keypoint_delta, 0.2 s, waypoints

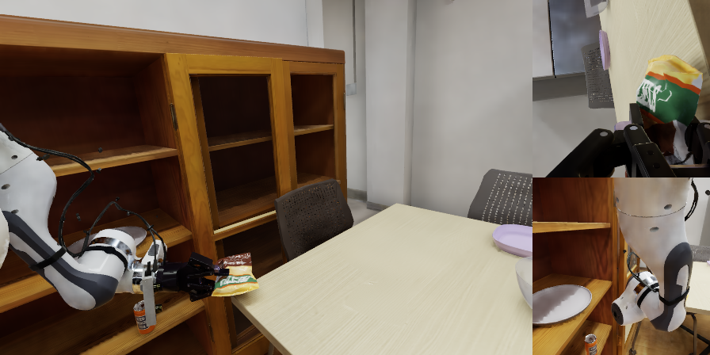R -149 402 599, 99 16 3, -16 98 7, 34. Camera 466, -2 23 97, 100 10 0

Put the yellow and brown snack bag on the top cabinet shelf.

R491485506499504499500495499
